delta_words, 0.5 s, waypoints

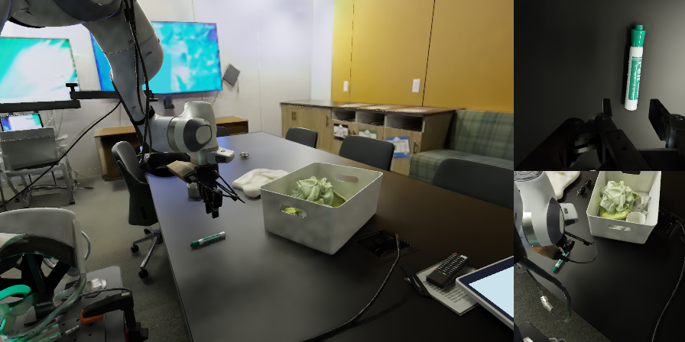R -162 391 847, 1 100 1, -56 0 83, 42. Camera 505, -1 29 96, 100 5 0

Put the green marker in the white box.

R left 18 down 40 away 6 tipnear 1 cw 3 tipleft 1
